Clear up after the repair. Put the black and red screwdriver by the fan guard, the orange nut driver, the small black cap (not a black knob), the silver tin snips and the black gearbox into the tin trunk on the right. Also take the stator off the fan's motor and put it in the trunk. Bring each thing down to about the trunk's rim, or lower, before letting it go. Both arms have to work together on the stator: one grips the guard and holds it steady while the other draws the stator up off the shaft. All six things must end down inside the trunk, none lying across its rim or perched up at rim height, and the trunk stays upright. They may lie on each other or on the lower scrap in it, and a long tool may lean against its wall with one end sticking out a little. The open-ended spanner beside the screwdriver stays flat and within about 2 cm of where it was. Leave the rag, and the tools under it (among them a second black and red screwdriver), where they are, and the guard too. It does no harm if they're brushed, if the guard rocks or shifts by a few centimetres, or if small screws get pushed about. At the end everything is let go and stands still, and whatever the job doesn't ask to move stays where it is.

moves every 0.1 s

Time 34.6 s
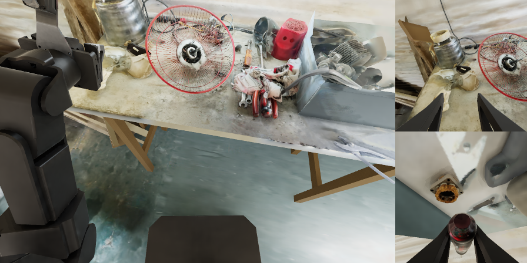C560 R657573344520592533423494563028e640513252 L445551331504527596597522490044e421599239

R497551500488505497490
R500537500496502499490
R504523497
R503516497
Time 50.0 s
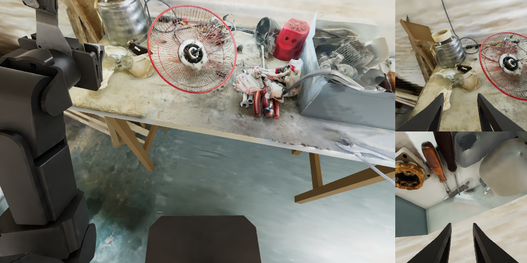C560 R654565354505580560420467551028e640508251 L445551331504527596597522490044e421599239

R469481459508515513500
R465491451505516513500
R464498445502517514500
R464504442500516514500
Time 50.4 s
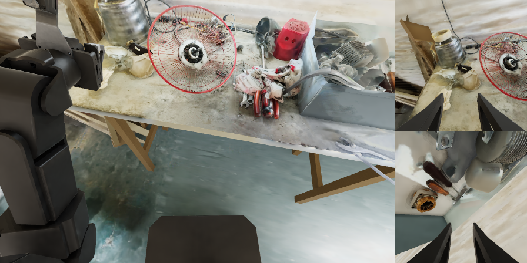C560 R643560335506576565450446567028e644506231 L445551331504527596597522490044e421599239

R466502442501516513500
R469501441501517513500
R470503440500518513500
R472505442498518513500
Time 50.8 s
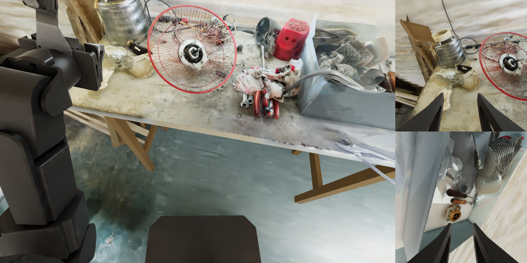C560 R630560314508575565486436576028e644503213 L445551331504527596597522490044e421599239

R472508445496517514500
R476517452491516514500e494487475
R480522459486515514500e495487488
R486528468481512512500
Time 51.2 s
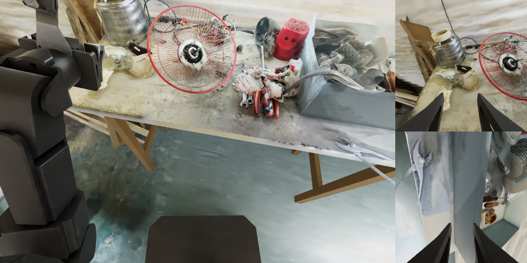C560 R620566296505586551520449584028e642500205 L445551331504527596597522490044e421599239

R490524479482510512500
R495530486478509512500
R500534493476508511500
R504531499479506510500
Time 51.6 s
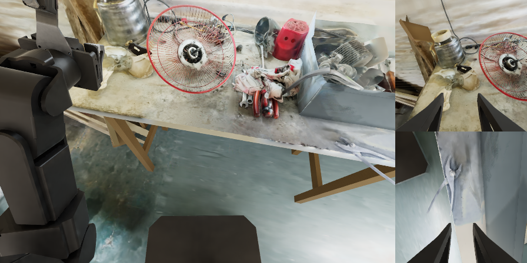C560 R615575291491597524535481592028e643501214 L445551331504527596597522490044e421599239

R507528499481505508500
R509521499486505505500
R508517498491504502500
R505512494494503501500
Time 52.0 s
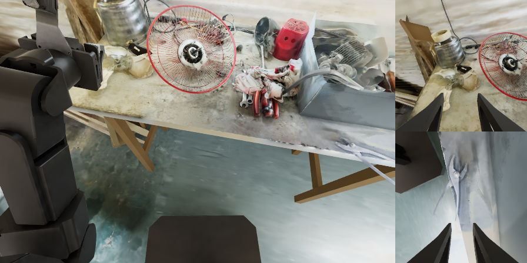C560 R616580292484598511541497591028e644504222 L445551331504527596597522490044e421599239

R504509494496501500500
R503507494497500500500
R502507494
R503507495
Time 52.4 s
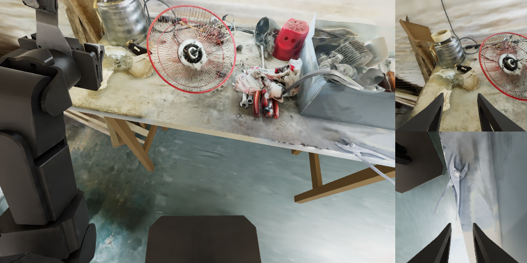C560 R616581292484598509541498591028e644504222 L445551331504527596597522490044e421599239

R503507494
R502505496
R501503498
R501501499
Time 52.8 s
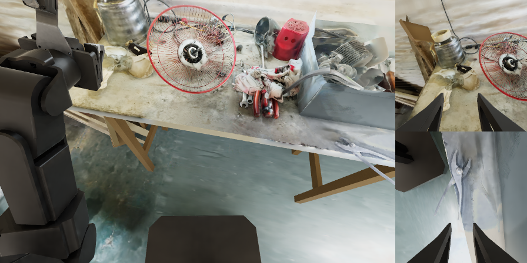C560 R617582291484598508541499591028e644504223 L445551331504527596597522490044e421599239

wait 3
R499505499499500500500
R498510500498500501500
R495523500496499502500
R494532502494499502500
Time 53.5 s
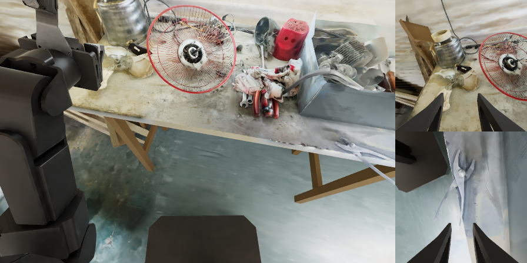C560 R615586291483598505540502592028e644505226 L445551331504527596597522490044e421599239

R493535501494499501500
R495533503497499500500
R497527500
R498522500
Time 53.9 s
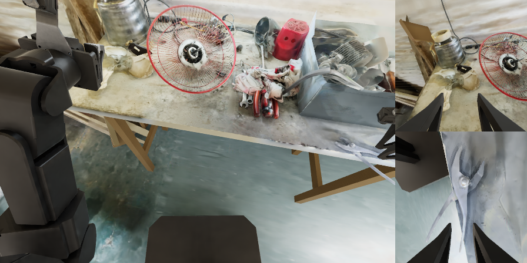C560 R612601291481598499538508592028e644510235 L445551331504527596597522490044e421599239

R499514501
R499509501
R501504502
hold
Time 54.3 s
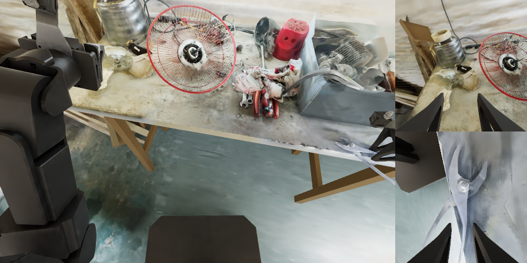C560 R612604291481598499539509592028e644512237 L445551331504527596597522490044e421599239

hold
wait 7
R501501501500501500472
R501501501500501500472
R500500500500500500488
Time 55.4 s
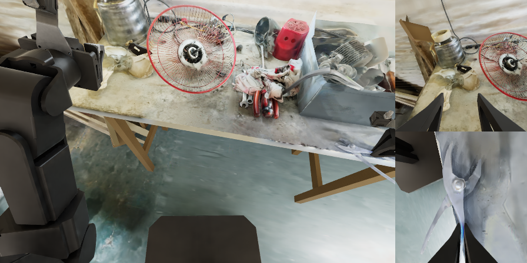C560 R612604292481598499539509592004e644512237 L445551331504527596597522490044e421599239

hold
hold
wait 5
R501497500
R501494500
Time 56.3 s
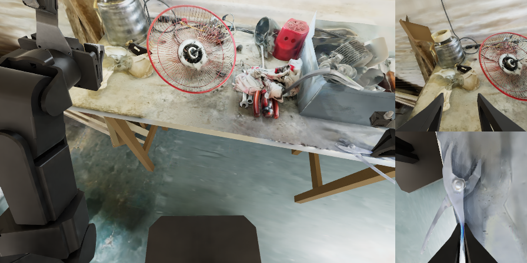C560 R612604291481598498539509592004e644511236 L445551331504527596597522490044e421599239

R503484500
R504475499
R509457501503501500497
R509444501505501500497
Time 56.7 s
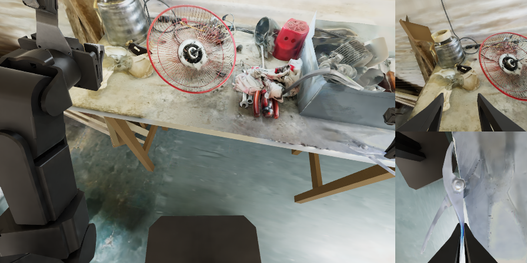C560 R614595288481598494539513591004e644508231 L445551331504527596597522490044e421599239

R509435506515500495497
R507433505521499491497
R503436502525498488497
R502443504528497487497
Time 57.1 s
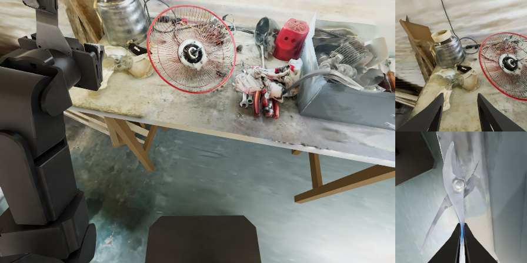C560 R619572290496598521539482590004e644502214 L445551331504527596597522490044e421599239

R507448512526494488497
R519450523524493486497
R532463539517493490497e501502503
R540476546509492493497e505506524
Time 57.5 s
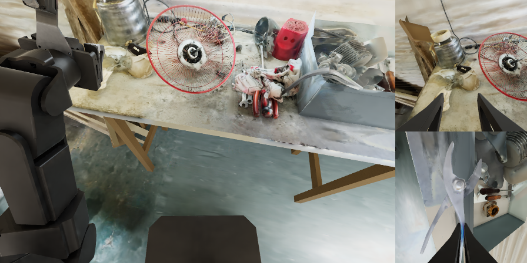C560 R628558300507589546521454586004e642501208 L445551331504527596597522490044e421599239

R551489554504494494497
R549492556502494497497
R544494549500496499497
R538498543498496501497
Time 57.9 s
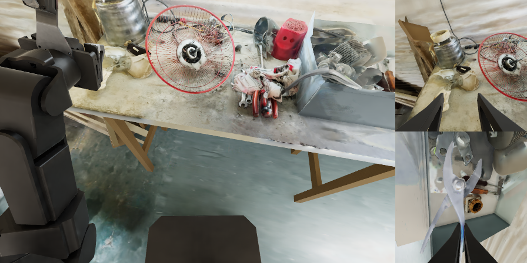C560 R646561318507590543505457590004e644506227 L445551331504527596597522490044e421599239

R528507531494495503497
R520510526492496505497
R514519517488496505497
R509529509484496506497
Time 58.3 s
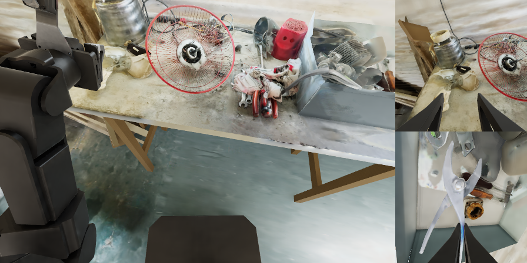C560 R653568327497596528498472596004e641508246 L445551331504527596597522490044e421599239

R507536504480495506497
R505539502478495507497
R507542501479495505497
R509542499481497503497
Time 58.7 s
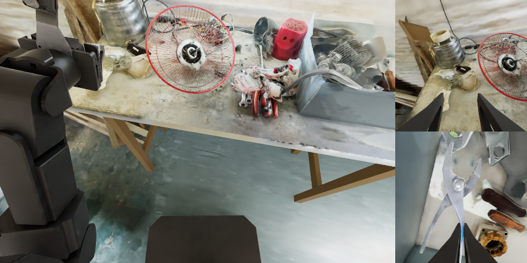C560 R651585328483599498487500599004e633509267 L445551331504527596597522490044e421599239

R512535497488500500497
R512531495494502498497
R508517496
R506511497
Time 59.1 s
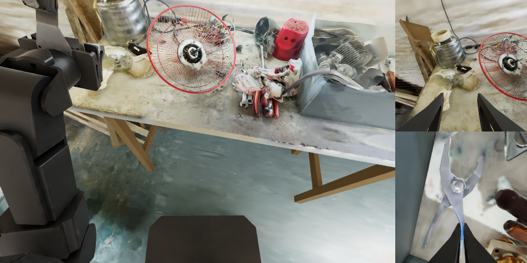C560 R654596327485598488488510599004e627514277 L445551331504527596597522490044e421599239

R500504502501501501527
R499500504501500501527
R500498503501500500519
R500498502
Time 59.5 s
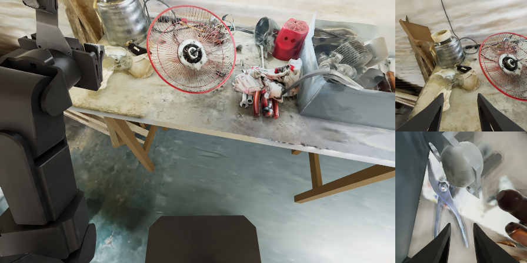C560 R654597327485598488488510599029e627515277 L445551331504527596597522490044e421599239

R499498502
R499498502
hold
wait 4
R500495500502501500500
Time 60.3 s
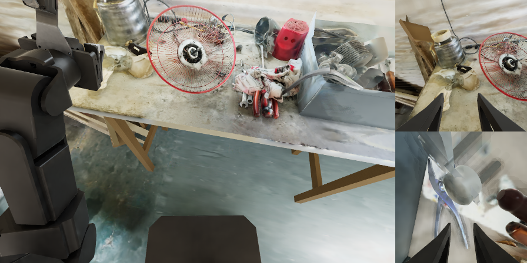C560 R654597327485598489488510599029e627514276 L445551331504527596597522490044e421599239

R500490501504501500500
R499477501509500499500
R500466501513501498500
R496456500517500498500
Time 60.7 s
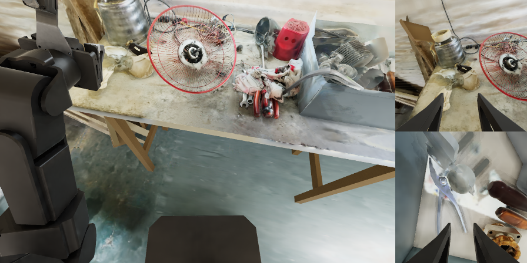C560 R656588327490599502492497600029e634510265 L445551331504527596597522490044e421599239

R492453501519500497500
R483453497520499497500
R478456493520499496500
R471464486520498496500
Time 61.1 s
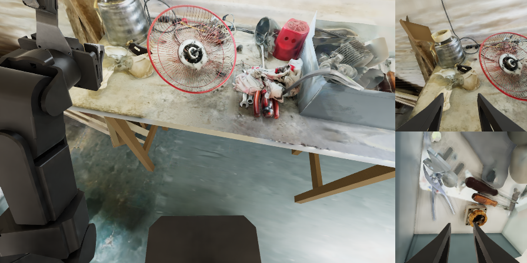C560 R650570326496595531495469595029e642507242 L445551331504527596597522490044e421599239

R466473478518499495500
R465477473517499494500
R463477474517498494500
R465482474514498494500
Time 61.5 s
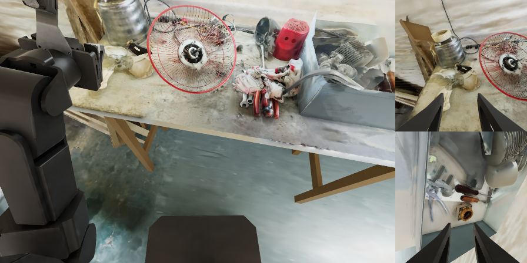C560 R638560317504584555495446584029e644505220 L445551331504527596597522490044e421599239

R466485476512498496500
R475492483508498497500
R483498487504498498500
R491503493
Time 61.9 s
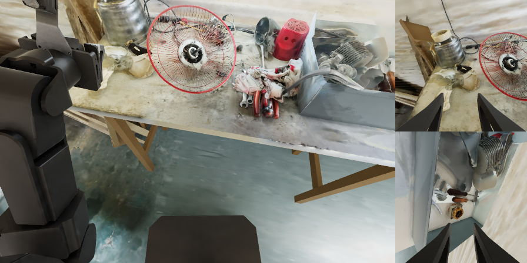C560 R630554313507576565492435576029e643502211 L445551331504527596597522490044e421599239

R496506494
R499505495
R500505496
R500505496
R500505496
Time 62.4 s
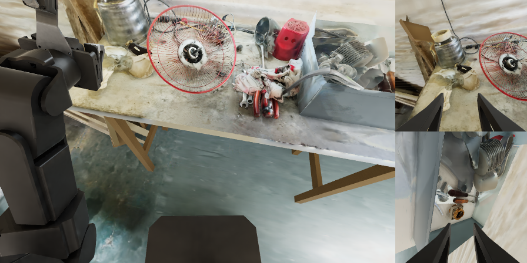C560 R630555312507576565492436576029e643502210 L445551331504527596597522490044e421599239

R500504497
R499502498
hold
hold
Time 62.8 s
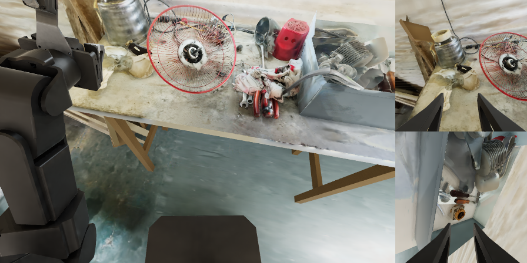C560 R630555312506576564492436577029e643502210 L445551331504527596597522490044e421599239

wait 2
B506502506
B511504512
B515506517
B518507518
R499500502 B519508520
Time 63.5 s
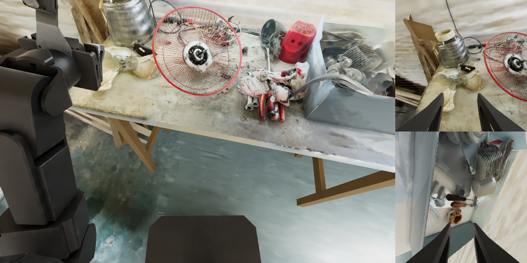C560 R633559315506576564491436577029e647506213 L447555331502527596597522491044e425603239

B520507520
B520507520
B520507520
B519507519
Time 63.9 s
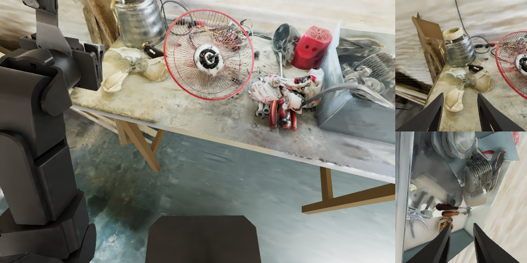C560 R634559318506576564491436577029e649506216 L449555334502527596597522491044e427603242

B519507519
B519507519
B519507519
B519507520
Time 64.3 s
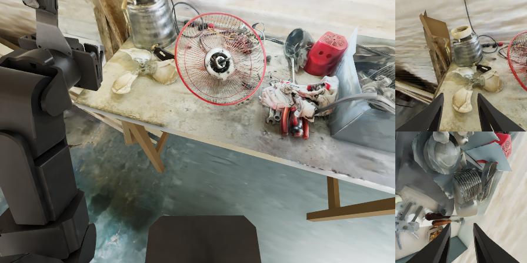C560 R627556317506576564491436577029e642503216 L442552334503527596597522491044e419600242

B519508520
B519508520
B519507520
B519507519
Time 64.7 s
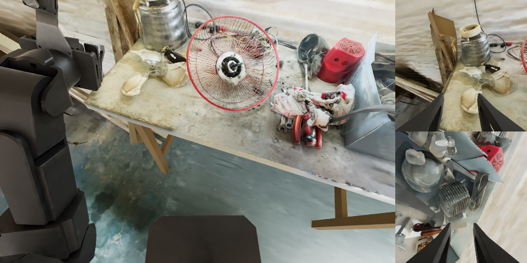C560 R632563316506576564491436577029e647510214 L447559333503527596597522491044e425607241

B519507519
B519507519
B519507519
B519507520
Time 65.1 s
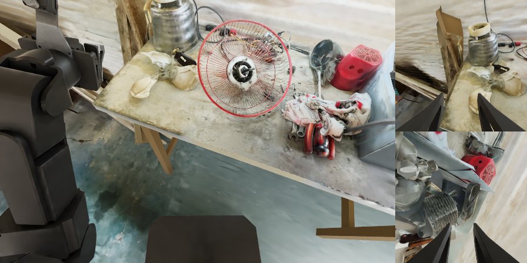C561 R633559311507576564492436577029e645506209 L448555332504527596597522489044e424603240

B520507520
B520507520
B520507519
B519507519
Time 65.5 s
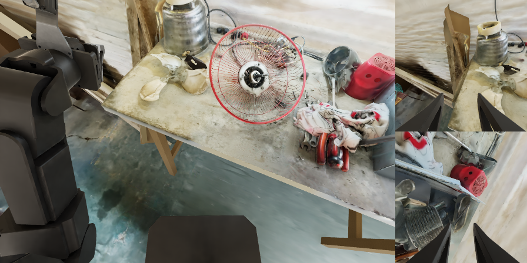C561 R631559312507576564492436577029e644506210 L446555331504527596597522490044e422603239

B519507519
B519507519
B519507520
B519507520
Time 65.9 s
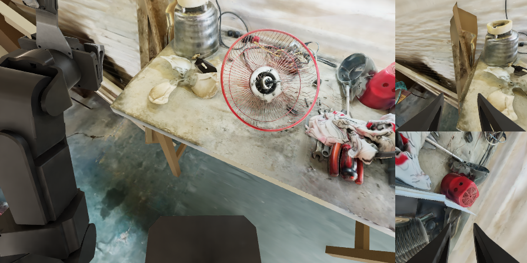C560 R630559313506576564491436577029e644505212 L444554330503527596597522491044e422603238

B519507520
B519507520
B519507519
B519507519
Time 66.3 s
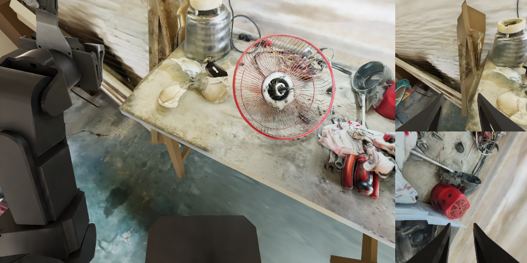C560 R631560315506576564491436577029e645507214 L446556333503527596597522491044e423604241

B519507519
B519506519
B515505514
B510503508
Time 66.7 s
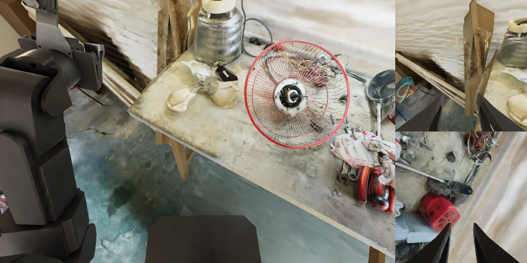C561 R632557314506576564491436577029e647504212 L446553330503527596597522491044e424601238

B506501504
hold
hold
hold
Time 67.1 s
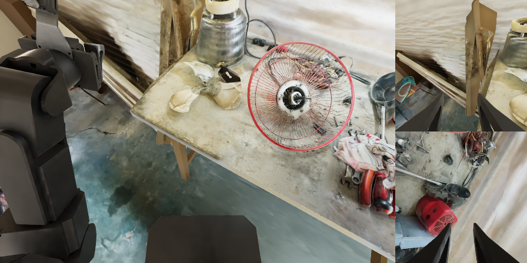C561 R632557313506576564491436577029e647504212 L447553330503527596597522491044e425601238

hold
R494500502499500500500
R488501505498500501500
R468501516495498502521
R455500523493497502521
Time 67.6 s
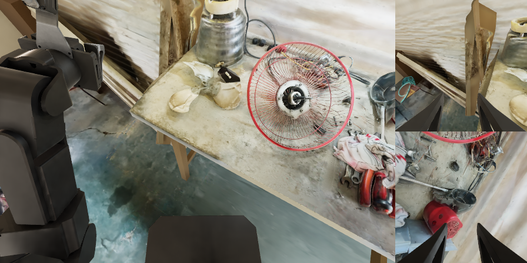C561 R625560314506582557493443582044e647506219 L447553330503527596597522491044e425601238

R443497533494495503511
R441497534492497504500
R439497536492497503500
R439498537492497503500
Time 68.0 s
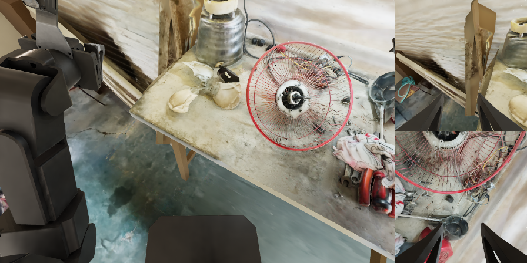C561 R599560327499589546492454589049e645511246 L447553330503527596597522491044e425601238

R440501534491498504500
R442503533490498503500
R441503533490498502500e466501566
R440502534490499503500e460497563
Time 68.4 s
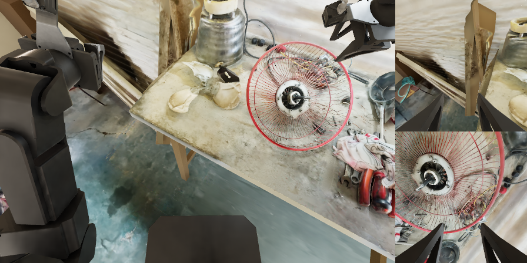C561 R574561339493595531491468594049e632512273 L447553330503527596597522491044e425601238

R440503533490498503500
R443502534490499502500
R443502534489500503500
R443502535490500502500e438479547
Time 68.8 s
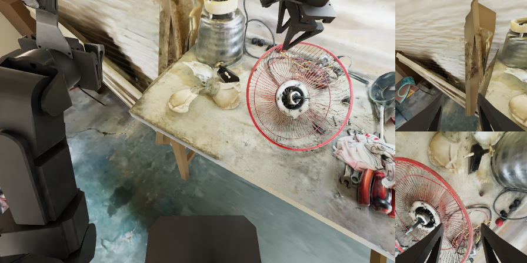C561 R548563350486598515488484598049e612511295 L447553330503527596597522491044e425601238

R445508535490500502500e432481542
R449513535489500500500
R465529528490501501500
R480543521491502501500
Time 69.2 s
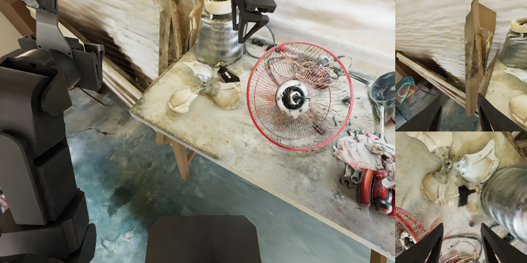C561 R526569360482598500483497598049e586508309 L447553330503527596597522491044e425601238

R500540511493504500500
R507527509497504499500
R504510503e495501502
R501501503
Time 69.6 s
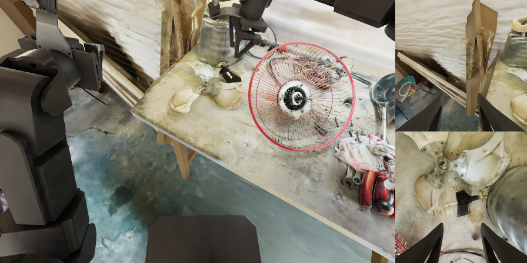C561 R527580362481598495487502599049e582515311 L447553330503527596597522491044e425601238

R501498501
R499496502
R499497502
R499497502
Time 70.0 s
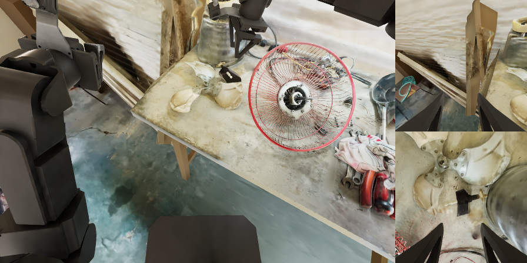C561 R527579362482598495486502599049e581514311 L447553330503527596597522491044e425601238

R500498501
hold
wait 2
R502503501
R503506502
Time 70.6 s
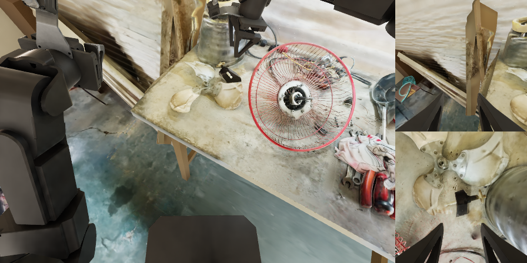C561 R527579362482598496486502599049e581514311 L447553330503527596597522491044e425601238

R506516504
R507523504500501500500
R505531502
R503532500500500501500
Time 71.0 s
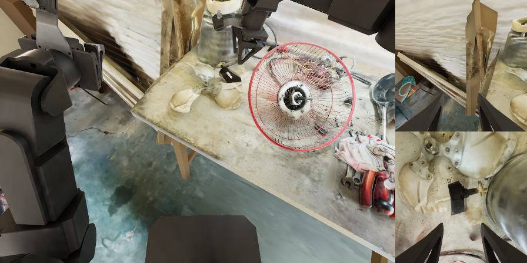C561 R532588365485599498486500599049e580518311 L447553330503527596597522491044e425601238

R499528499
R496525497
R497525497
R496524496
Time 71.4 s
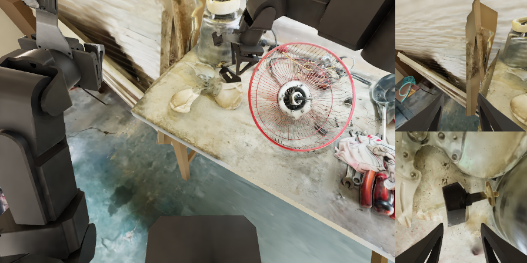C561 R532598364484599498486499599049e580524311 L447553330503527596597522491044e425601238

R496522496
R496520497
R496514497
R497510497
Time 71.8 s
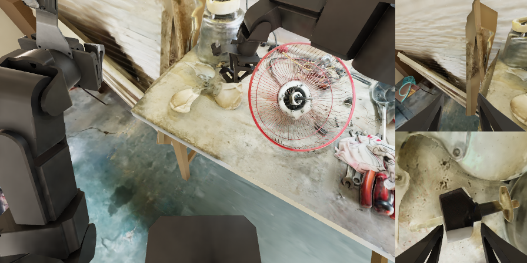C561 R532605363484599498486500599049e579528311 L447553330503527596597522491044e425601238

R497505499
R497502499
R497502499
R497502499
R497502499
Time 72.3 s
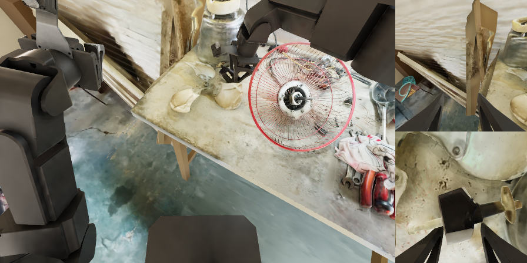C561 R532605363484599498487500599049e579528311 L447553330503527596597522491044e425601238

R497502499
R498502499
R499501499
hold
